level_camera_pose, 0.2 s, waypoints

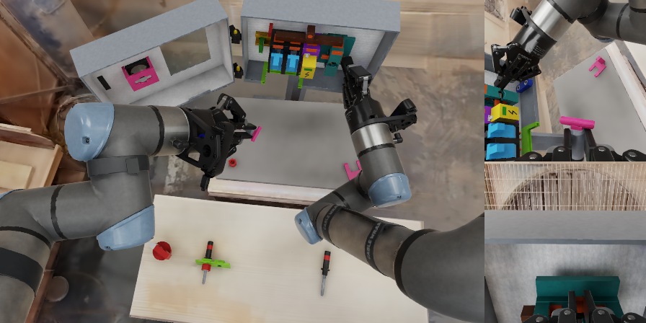R 216 649 475, -17 -1 99, 1 100 2, 11. L -8 598 287, 66 68 32, -29 62 -73, 15. Camera 1769, -3 94 35, 100 3 0
R554662369483499599501600502011 L498650322566568532471562427015

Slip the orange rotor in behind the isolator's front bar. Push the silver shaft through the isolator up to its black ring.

R554662369484499599502600502000 L515655329557579523436560453000
